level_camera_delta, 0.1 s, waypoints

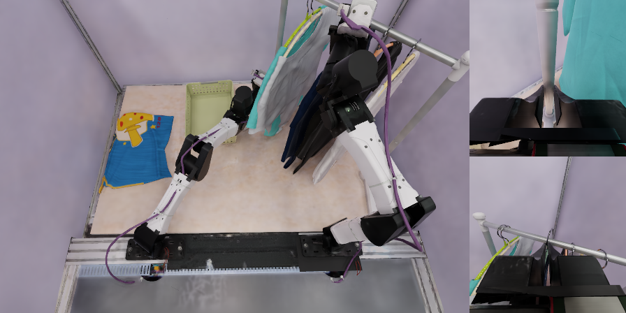R 275 385 549, 41 -34 85, 87 -12 -47, 6. L 137 792 761, 68 -15 72, 73 0 -69, 21. Camera 937, -3 88 47, 100 3 0

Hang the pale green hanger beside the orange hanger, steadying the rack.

R498513513504495501494 L500500500500500500479
